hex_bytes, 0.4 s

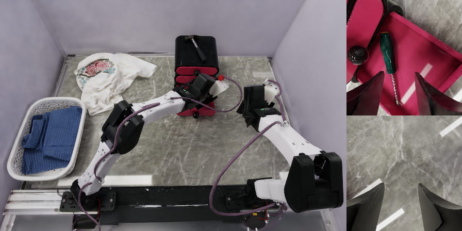R 344 750 458, 44 64 63, 82 0 -57, 56. L 134 772 554, 42 64 65, 52 41 -75, 49. Camera 860, 2 86 50, 100 -2 0

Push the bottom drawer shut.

6D65BC6B88CC7FC75153A6B06B06368787D47AB005
